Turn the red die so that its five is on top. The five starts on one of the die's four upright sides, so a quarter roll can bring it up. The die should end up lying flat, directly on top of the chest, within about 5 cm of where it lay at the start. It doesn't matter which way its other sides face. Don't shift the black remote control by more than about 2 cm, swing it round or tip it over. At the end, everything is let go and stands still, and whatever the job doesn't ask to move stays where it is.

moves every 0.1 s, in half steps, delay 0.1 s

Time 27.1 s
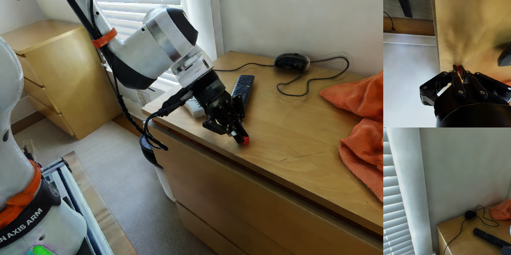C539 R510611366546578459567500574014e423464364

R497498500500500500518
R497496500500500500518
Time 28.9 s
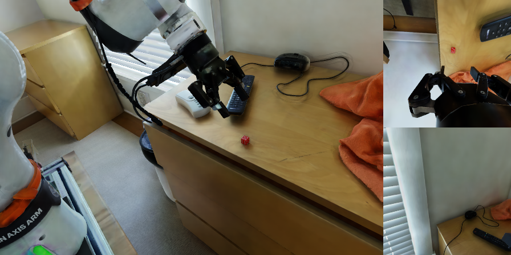C539 R508591369547578459567499574070e423450342

R495496496
hold
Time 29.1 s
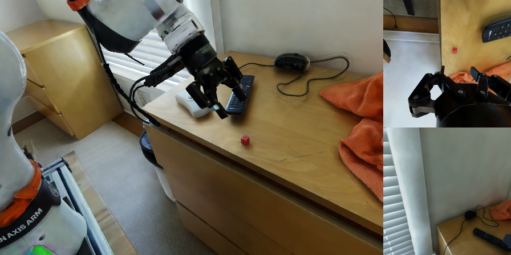C539 R507590368546578459567500574070e423449342

hold
hold
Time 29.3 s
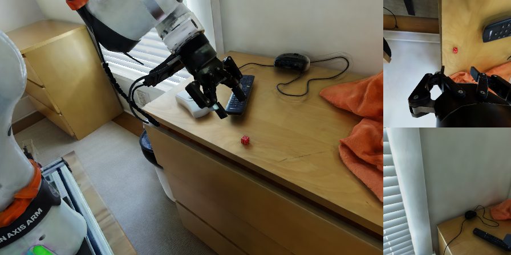C539 R507590368546579459567500574070e423449341

hold
hold
